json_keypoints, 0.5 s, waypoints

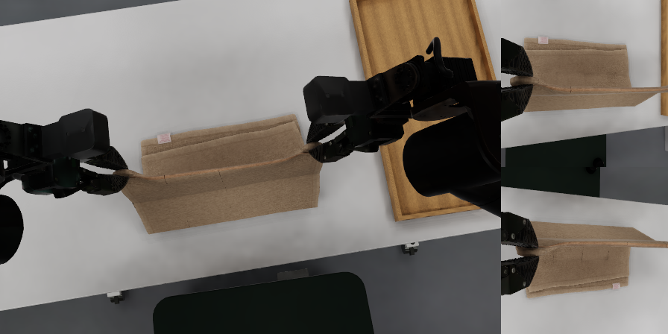R 417 -117 239, 1 44 -90, 100 1 1, 9. L 418 187 236, 1 -43 -90, -100 0 -1, 9. Camera 229 12 996, 22 -3 -98, -14 -99 0
{"right": {"points": [416.7, -169.4, 346.7, 403.0, -117.3, 238.5, 432.0, -117.1, 238.8]}, "left": {"points": [416.7, 238.1, 344.4, 403.1, 186.8, 235.8, 432.1, 186.8, 236.1]}}

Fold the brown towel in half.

{"right": {"points": [542.9, -166.0, 264.1, 508.7, -119.4, 158.4, 528.2, -119.4, 154.0]}, "left": {"points": [541.7, 230.5, 262.2, 507.2, 184.3, 156.5, 526.7, 184.3, 152.0]}}
